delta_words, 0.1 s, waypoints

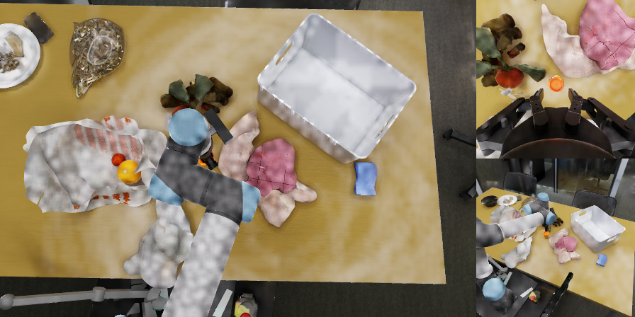R -95 927 177, 1 100 0, 59 0 -81, 56. Camera 1050, 1 99 17, 100 -1 0

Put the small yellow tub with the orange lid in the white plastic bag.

R right 1 down 5 tipaway 0 open 1
